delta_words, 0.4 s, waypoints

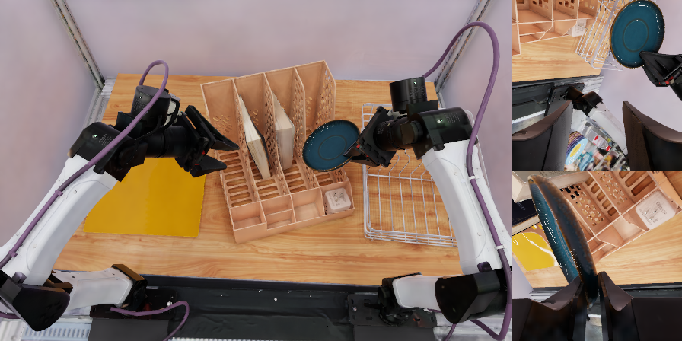R 197 672 454, -28 82 51, 75 51 -42, 11. L -72 622 420, 65 62 44, 53 -78 33, 45. Camera 953, -1 85 52, 100 2 0

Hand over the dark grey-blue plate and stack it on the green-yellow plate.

R left 115 up 23 near 21 tipnear 1 ccw 1 tipleft 21 close 11 L left 1 up 9 near 6 tipnear 1 ccw 1 tipright 1 open 1
